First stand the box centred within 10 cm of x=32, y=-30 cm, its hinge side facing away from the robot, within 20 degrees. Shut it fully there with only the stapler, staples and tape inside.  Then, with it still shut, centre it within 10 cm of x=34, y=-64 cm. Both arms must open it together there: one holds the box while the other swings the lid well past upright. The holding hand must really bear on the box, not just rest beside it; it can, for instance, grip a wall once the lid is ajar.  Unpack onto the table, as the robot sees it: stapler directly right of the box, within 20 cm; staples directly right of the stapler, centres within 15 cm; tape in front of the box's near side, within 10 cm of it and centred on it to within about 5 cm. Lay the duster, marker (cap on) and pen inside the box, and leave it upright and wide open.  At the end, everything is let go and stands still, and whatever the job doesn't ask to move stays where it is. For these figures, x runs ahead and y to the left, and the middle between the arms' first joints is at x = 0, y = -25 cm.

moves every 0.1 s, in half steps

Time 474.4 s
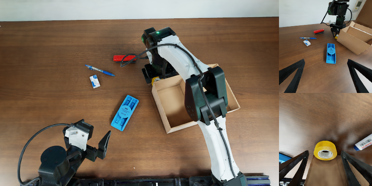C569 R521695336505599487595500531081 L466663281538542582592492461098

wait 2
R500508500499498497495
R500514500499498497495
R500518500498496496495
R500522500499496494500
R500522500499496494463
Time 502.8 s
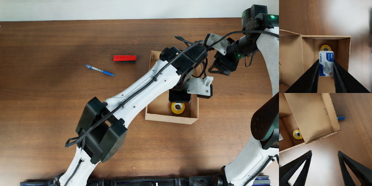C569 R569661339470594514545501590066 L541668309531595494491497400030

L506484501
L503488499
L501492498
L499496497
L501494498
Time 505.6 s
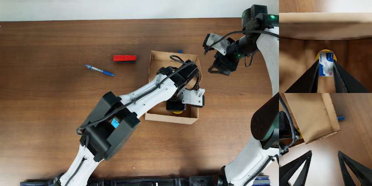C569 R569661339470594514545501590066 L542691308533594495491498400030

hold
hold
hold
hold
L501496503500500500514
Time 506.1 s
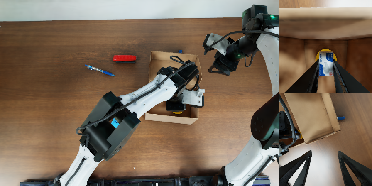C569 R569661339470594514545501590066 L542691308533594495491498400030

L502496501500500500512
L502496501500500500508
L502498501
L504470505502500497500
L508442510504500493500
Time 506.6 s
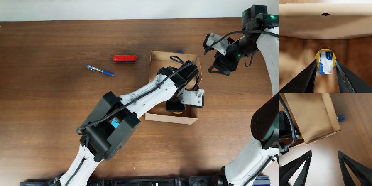C569 R569661339470594514545501590066 L542691308532595495491498400041

L510400511507500493500
L513362513508502491500
L501326529516502486500
L489304547521502482500
L456332571527504479500
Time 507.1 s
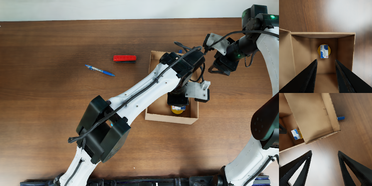C569 R569661339470594514545501590066 L539670309531595494490497401041

L422374598530502479500
L395412609531502481500
L390428608529504483500
L393422603532506482500
L397414601533508481500
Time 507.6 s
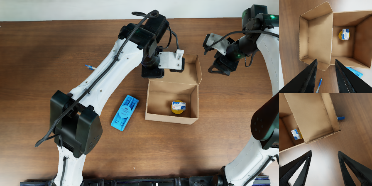C569 R569661339470594514545501590066 L518658332538592511496513401041

L399424602533508481505
L401430606531508481505
L398434604529506483500
L396446602527506484500
L413516587510504492500
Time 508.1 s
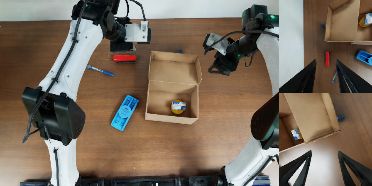C569 R569661339470594514545501590066 L494648354546584528501531405045

L432570575498504496500
L468618548485504502500
L492636528477504507500
L513606510482504503500
L518574504488506500500
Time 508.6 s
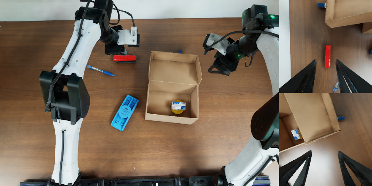C569 R569661339470594514545501590066 L487672361543589516501518402045

L516528505497504498500
L516508505
L510496506503504495500
L507492507505504496500
L507492507505502496500
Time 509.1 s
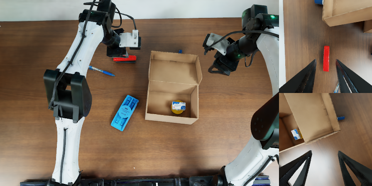C569 R569661339470594514545501590066 L488676361543589514500516401045

L507492507503502495500
L507492504
L505494503
hold
L500504496
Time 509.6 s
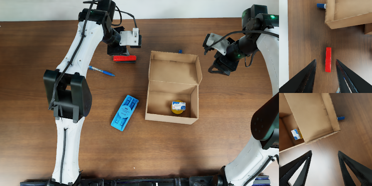C569 R569661339470594514545501590066 L489674362545588516500518402045

L499504497
L499506497
L498504499
hold
hold
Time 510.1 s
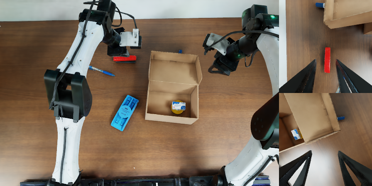C569 R569661339470594514545501590066 L489675362545588515499517401045

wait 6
L501520498499502502500
L499540497498504503500
L498574499495504504500
L499608494490506505500
L500608493487504506500
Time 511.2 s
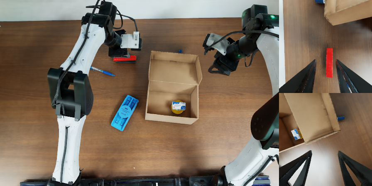C569 R569661339470594514545501590066 L490683364545588514497517402045

L500588493487504506500
L500554496491502504500
L501526503
L500506504
L500498504
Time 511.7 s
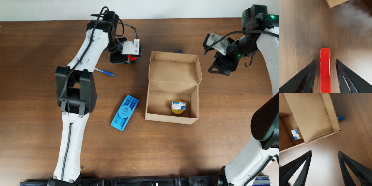C569 R569661339470594514545501590066 L490693363544590509496511401045

hold
hold
hold
L498504499
L498504499
L498504499
L498504499
L498504499
L498504499
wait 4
L501508498497498501500
L501514498
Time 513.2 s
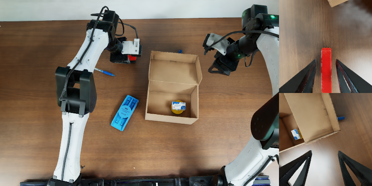C569 R569661339470594514545501590066 L489693363543590509496512401045

L501512498
L500504500
hold
hold
L502498501500498500463
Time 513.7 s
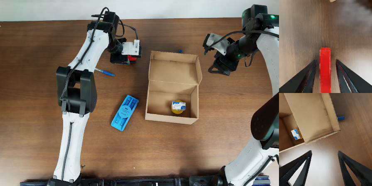C569 R569661339470594514545501590066 L489694363543590508496511401045

L502498501500498500463
L502498501500498500483
L503500499500500500487
L502468501506500499487
L502436501510500495487
L500388493514500492490
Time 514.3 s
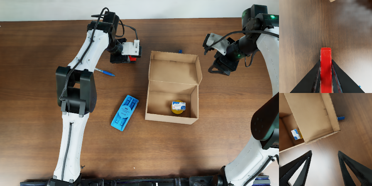C569 R569661339470594514545501590066 L489694363543590508496511401022

L500340486519500488490
L496288495530496486490
L494260501536494484490
L507286481524474489490
L517322461509456494490
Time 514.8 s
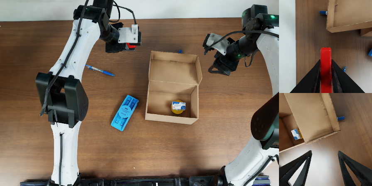C569 R569661339470594514545501590066 L489663361545586522503524403023

L532374442494434494490
L550414427485420493490
L556446422481412493490
L549458422479406492490
L541460427485402490490
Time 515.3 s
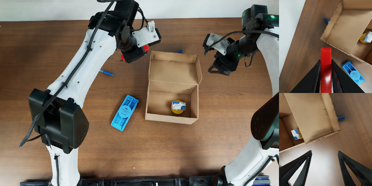C569 R569661339470594514545501590066 L502654346533590529545512411023

L539458430487400490490
L537456426492400490490
L535458425493400489490
L535456425497400486490
L536452431502400485490
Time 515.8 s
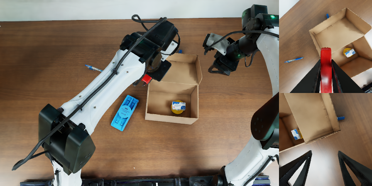C569 R569661339470594514545501590066 L516653329518592534584503446023

L540462436505402484490
L547474440508406484490
L539518453510424487490
L529562464510440492490
L503580483504466500490
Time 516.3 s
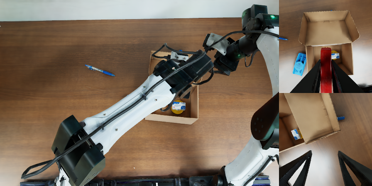C569 R569661339470594514545501590066 L529659315509591540599497486023

L483570494502484508490
L481534504503494507490
L484508507506496506490
L486498508504496505490
L486498508505496503490
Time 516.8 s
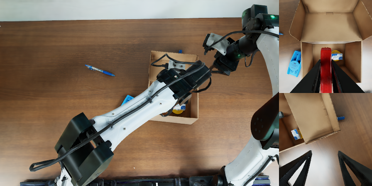C569 R569661339470594514545501590066 L528666314506592539599498489023

L486498508505496503490
L487498506504498505490
L490494505
L492494505
L493494503
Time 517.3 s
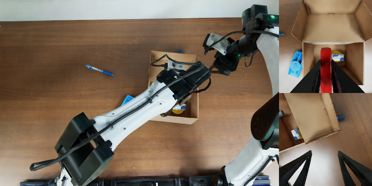C569 R569661339470594514545501590066 L527666315504591541599500490023

L494494501
L497496501
L497496501
L497496501
L497496501
L499496502
L500496500
L500496500
L500496500
L500496500
L500496500
L501496498
L501496498
L501496498
L501496498
L501496498
L503510499
L503524499502500497490
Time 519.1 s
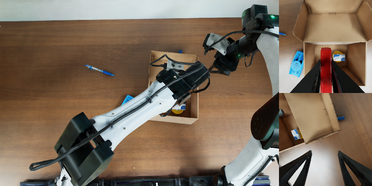C569 R569661339470594514545501590066 L527667315503591541600501490023

L504558500
L504586498501502498490
L499596494
L497598493495502504490
L496596495494502506490
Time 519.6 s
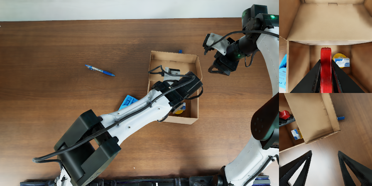C569 R569661339470594514545501590066 L527679315507589544599497490022

L498600496493502507490
L493592493492500509490
L493576493493498507490
L493554496494498506490
L497542498495498504490
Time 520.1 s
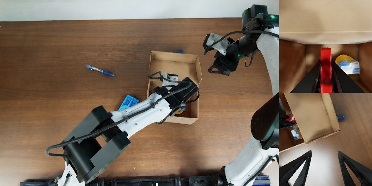C569 R569661339470594514545501590066 L527687315507590543599498489022

L497540498494498506490
L495538497494498506490
L495538497494498506490
L495538497495498504490
L497530498
L498518499
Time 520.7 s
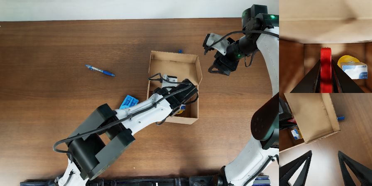C569 R569661339470594514545501590066 L526692314504591542599500489022

L500508500
hold
hold
hold
hold
L501500498499500502514
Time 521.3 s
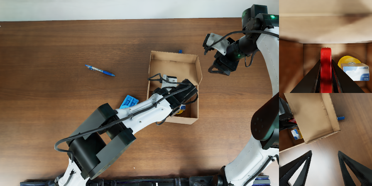C569 R569661339470594514545501590066 L526692314504591542600500490022

L501498498500500500513
L501498498500500500509
L500500500
L505470503501502498500
R501500498499502502500 L511442509505502496500
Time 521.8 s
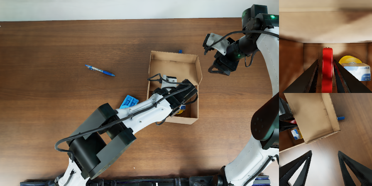C569 R569661339470594514545501590066 L526693314503591540600501490034

R496476491499514497500 L511406509506502494500
R494454482500524496500 L518368513508502491500
R482454458516550493500 L523320512508506486500
R471470437530572493500 L533288511511512483500
R465496405532584498495 L530290524507538469500
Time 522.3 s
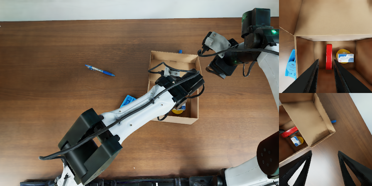C569 R564653334479590537561483577065 L525673313502593537599503488034

R467520390527590505495 L520308532501562461500
R477538389528592515495 L499364535500582458493
R484542393532594517500 L495406535503594454493
R491536398539594524500 L497436527511600453491
R497530404547594527500 L495454516515602453494
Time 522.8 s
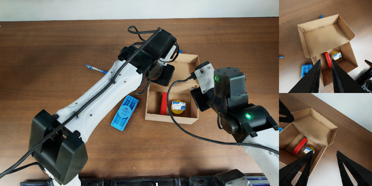C569 R551653312493571570590474536059 L521655326540587529584478451024

R503526405553592536494 L496466514520598449493
R507520410561592543494 L497472517525594445495
R501520411564582545495 L496466521534590441493
R495520414567572544500 L497464527543586439495
R492528426558554539500 L493464526546580437493
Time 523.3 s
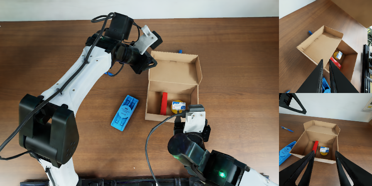C569 R539658291504545589600491500051 L514654337575565514544468416013

R490536440554540534500 L491456530553574434495
R504542467535526519500 L489450536559566428500
R514544490519516507500 L487448539564558424500
R520526503511510502500 L484478537561548429491
R520518503509506494500 L479508537557540432491
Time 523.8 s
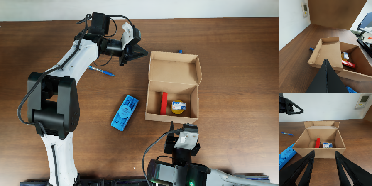C569 R536666285509534593599501490051 L507657348596529503506489401000

R521510501508504491500 L487558518536528454500
R521510501506504490500 L494596499514518473500
R521508501506504490500 L503606488507512485500
R521508501506504490500 L505612484502508489500
R516506501505504492500 L505594484500506493500
